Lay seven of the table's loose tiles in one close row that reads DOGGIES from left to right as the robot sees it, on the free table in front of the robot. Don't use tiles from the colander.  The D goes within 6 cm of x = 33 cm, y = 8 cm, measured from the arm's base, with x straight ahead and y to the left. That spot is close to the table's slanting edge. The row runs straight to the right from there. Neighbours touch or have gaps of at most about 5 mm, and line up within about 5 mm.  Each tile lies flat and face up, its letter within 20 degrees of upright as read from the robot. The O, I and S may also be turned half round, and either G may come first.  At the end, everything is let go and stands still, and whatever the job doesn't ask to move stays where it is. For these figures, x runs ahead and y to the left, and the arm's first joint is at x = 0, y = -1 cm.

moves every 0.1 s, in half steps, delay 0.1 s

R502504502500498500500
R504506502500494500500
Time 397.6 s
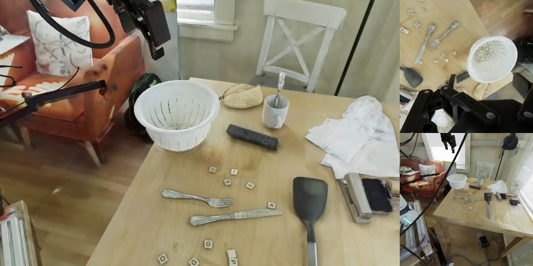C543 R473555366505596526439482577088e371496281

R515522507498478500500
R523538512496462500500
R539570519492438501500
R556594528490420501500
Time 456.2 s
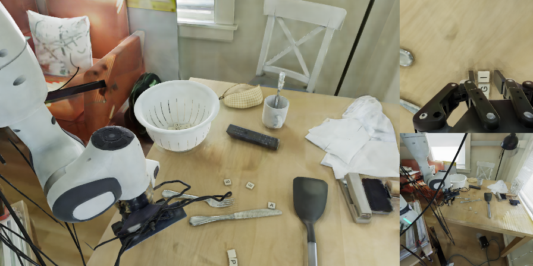C543 R460667335501600500414501448036e416504309

R577436539500538502500
R610450557500554502500
R635470571500564504500
R648486582500570504500
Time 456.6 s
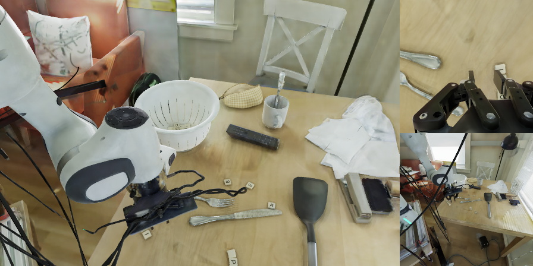C543 R471659340503600500406503465036e413502307

R654502586500572506500
R658512587498574506500
R660518587499574508500
R662518589501574508500
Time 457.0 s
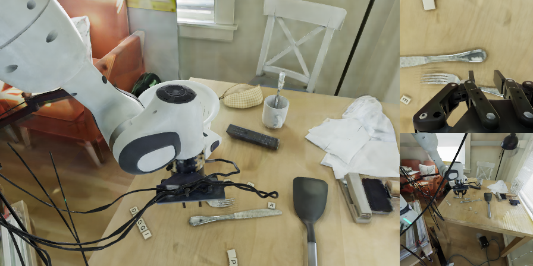C543 R492656351503600500400503501036e420508313

R660516589500572506500
R656514590500570506500
R640512583500562506500
R626512578502556506500
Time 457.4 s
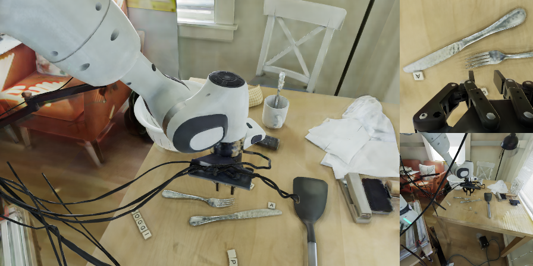C543 R514657362503600499407503537036e431518321

R599520563502544506500
R578530551502534506500
R551542537501522508500
R532550528501514508500
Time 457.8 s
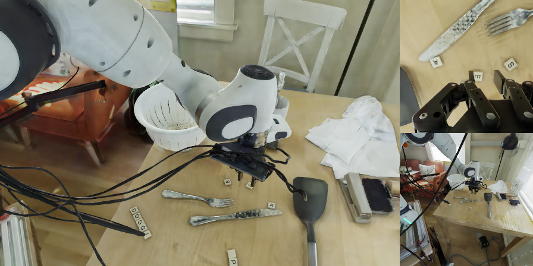C543 R529660369503600499417503556036e438529327

R515542521503508508500
R507532518502506506500
R505518514502504506500
R505510514504502506500
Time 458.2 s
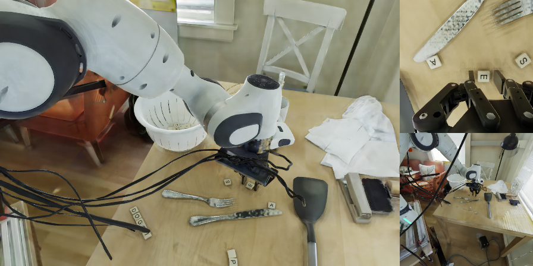C543 R531667371502600498420503559036e441536330

R503506512504502504500
R501504512504502504500
R501502510504502504500
R501500512504502504500
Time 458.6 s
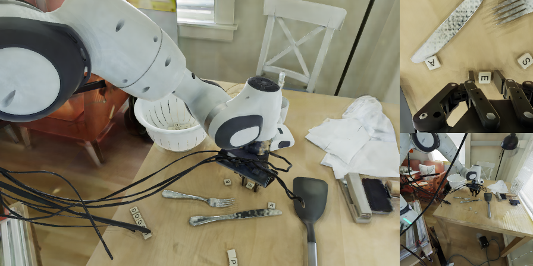C543 R531668371502600497420503560036e442537330

R501500512504502504500
R501500512504502504500
R501500510
R500500506
hold
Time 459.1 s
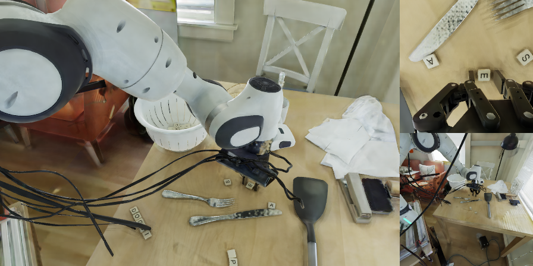C543 R532669372502600499421502561036e442538330

hold
hold
hold
hold
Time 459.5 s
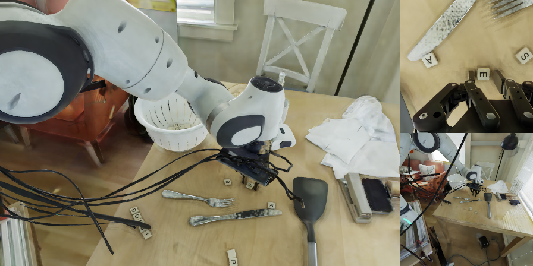C543 R532669373501600499421501561036e442538330

hold
R498498498500498502464
R498498498502500502464
R500494498502500502467
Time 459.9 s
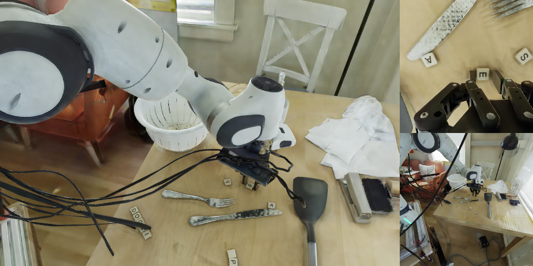C543 R532668373500600499420500560028e442538330

R500490496500500502477
R498472496500502502483
R496452498500502500483
R475440486502520500483
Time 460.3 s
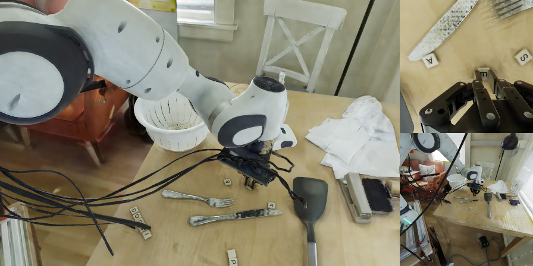C543 R532668372499600499420500560017e442538330

R450432469500538500490
R406444440500572500490
R366458417498598500490
R337470403498616498490
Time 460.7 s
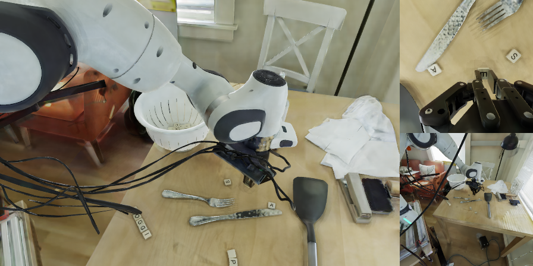C543 R528662369498600500434499575017e438531329

R320476396500624498490
R314476392500628496490
R312476393500630496490
R312474393500630496490
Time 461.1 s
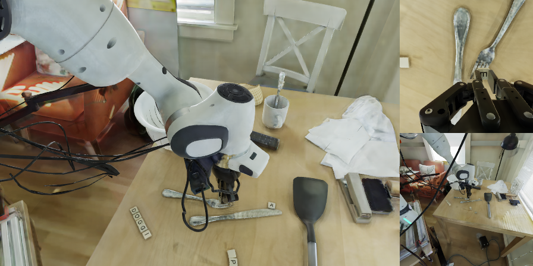C543 R508662355498600499487501599017e427518326

R314474396502630496490
R323476402504624494490
R331476409504620494490
R351492426506604496490
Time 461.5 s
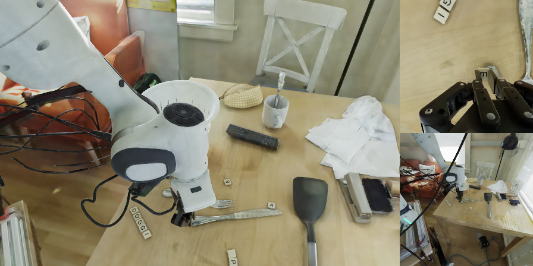C543 R485661339498600498548503588017e415508321

R370506441506590496490
R403524461506566496490
R434536470504548496490
R461530485502530496490
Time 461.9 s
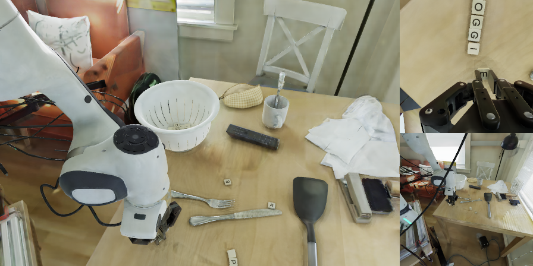C543 R468664330498600500580502560017e410504317

R481524489500516496490
R495514490500508494490
R500506494500504494490
R500502498
